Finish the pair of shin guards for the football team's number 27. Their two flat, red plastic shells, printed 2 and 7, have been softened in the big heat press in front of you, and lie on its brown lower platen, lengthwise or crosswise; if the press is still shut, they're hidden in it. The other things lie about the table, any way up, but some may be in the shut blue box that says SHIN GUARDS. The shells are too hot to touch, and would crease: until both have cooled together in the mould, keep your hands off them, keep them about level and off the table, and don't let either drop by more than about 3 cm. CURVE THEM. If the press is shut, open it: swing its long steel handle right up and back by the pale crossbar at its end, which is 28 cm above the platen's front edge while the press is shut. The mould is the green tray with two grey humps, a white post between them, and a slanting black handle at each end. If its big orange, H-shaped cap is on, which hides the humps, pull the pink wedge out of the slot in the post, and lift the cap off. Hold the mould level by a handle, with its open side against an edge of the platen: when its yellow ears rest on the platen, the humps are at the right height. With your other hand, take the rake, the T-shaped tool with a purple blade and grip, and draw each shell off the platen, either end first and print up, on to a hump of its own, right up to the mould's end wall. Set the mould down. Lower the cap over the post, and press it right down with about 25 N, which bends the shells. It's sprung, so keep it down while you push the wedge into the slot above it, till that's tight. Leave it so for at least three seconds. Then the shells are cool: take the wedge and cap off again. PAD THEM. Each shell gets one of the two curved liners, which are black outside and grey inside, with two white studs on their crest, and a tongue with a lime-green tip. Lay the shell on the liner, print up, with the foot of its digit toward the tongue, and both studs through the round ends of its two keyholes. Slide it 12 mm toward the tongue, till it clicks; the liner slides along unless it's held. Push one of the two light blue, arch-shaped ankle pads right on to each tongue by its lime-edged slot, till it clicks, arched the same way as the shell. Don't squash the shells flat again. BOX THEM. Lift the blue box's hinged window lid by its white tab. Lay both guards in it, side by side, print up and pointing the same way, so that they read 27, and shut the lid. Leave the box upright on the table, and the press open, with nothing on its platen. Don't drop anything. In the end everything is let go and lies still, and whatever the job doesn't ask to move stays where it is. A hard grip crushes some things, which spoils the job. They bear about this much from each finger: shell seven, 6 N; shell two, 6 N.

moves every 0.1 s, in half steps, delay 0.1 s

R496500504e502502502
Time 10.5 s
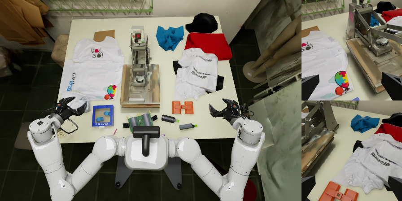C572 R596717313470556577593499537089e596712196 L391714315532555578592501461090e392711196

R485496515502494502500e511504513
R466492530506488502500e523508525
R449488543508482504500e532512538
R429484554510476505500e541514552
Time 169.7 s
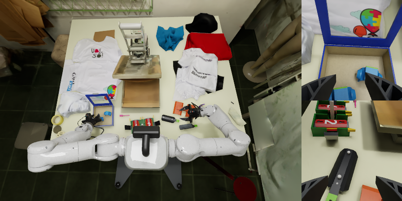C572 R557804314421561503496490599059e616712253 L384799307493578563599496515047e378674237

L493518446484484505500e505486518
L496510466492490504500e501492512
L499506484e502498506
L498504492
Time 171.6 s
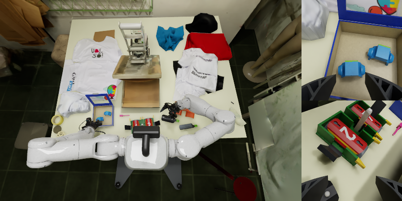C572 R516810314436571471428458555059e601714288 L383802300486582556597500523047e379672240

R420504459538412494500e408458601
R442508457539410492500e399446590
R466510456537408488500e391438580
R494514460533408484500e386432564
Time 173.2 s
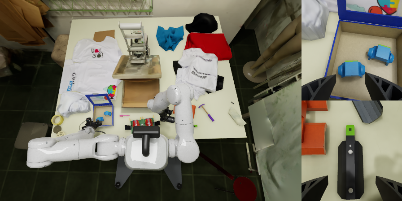C572 R530810312541591490476500403059e535677311 L383802300486582556597500523047e379672240

hold
hold
hold
R502512500500500500513 L500512504500500500495
R504524500500500500513 L500524506500500500495
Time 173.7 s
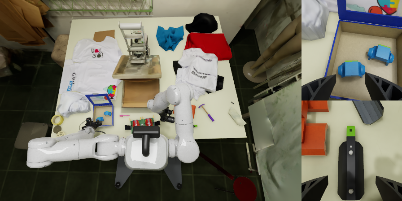C572 R531810312541591490477500403064e534678311 L383802300486582556597501524046e378673240

R504532498500500500507e474518503 L504528508
R502532498e470518502 L504528508
R504530498 L503528510500498498500
R504530496 L501528510
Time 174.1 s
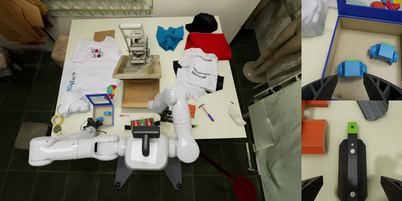C572 R531816312541591490477500403071e531681312 L383808301486582555597500524043e375679242

R502520496 L502518506
R504520496 L502518508
R504526498 L501524510
R506532496 L501528510
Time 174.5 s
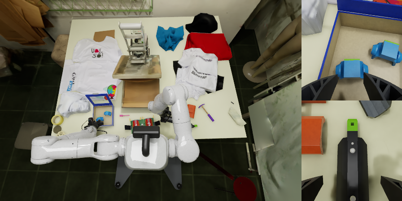C572 R532820312541591490476500403071e530686313 L382813302486582555597500525043e373684243

R504530496 L501526510
R504528496 L501524510
R504526498 L501522510
R504522498 L502520508
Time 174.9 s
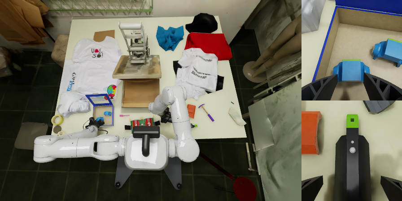C572 R533826312541591490476500403071e530690314 L382818304486582556597500525043e372689244

R504520496 L502518508
R506518496 L501516510
R506516496 L499514510
R506514496 L499510510
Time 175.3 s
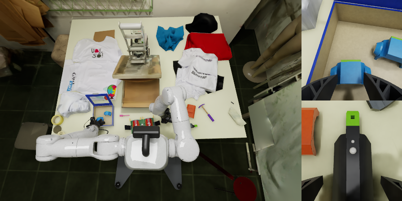C572 R534829312541591490477500403071e530693315 L382821305486582555597500525043e371693245

R504514496 L499510510
R504514496 L499508510
R504512498 L499508510
R504510498e514512505 L499506510
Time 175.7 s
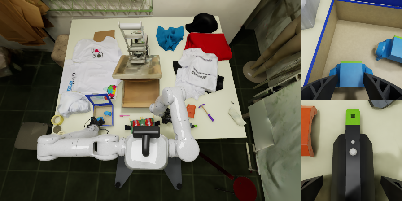C572 R535831312541591490477500403071e530695316 L382823306486582555597500525043e371695246

R504510496e514510505 L499504510
R502510494 L499504510
R500508496 L500504508
R502508498 L502504508
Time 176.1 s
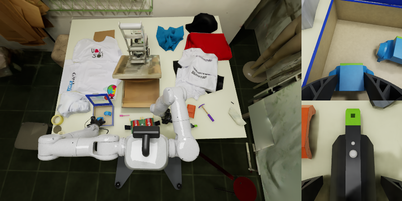C572 R535833311541591490477500403071e531697316 L381824307486582555597500525043e371697246

R504510498 L502504508
R504510496 L499504510
R502508496 L499504510
R502508496 L500504508
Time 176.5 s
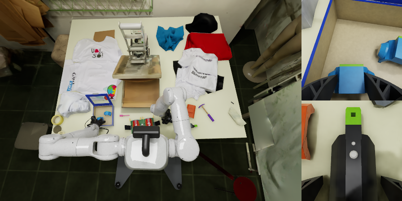C572 R536834311541591490477500403071e532698316 L381826308486582555597500525043e370698246

R504508498 L502504508
R504510498 L500504508
R504508498 L502504508
R502506496 L500502506
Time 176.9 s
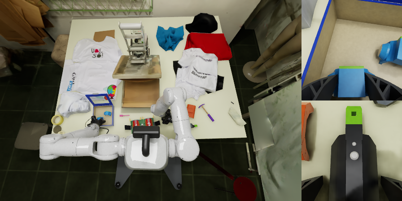C572 R536835311541591490477500403071e532699316 L381827309486582556597500525043e370699247

R502506496 L502500504
R502506496
R502506496
R502506496
R502506496
R502506496
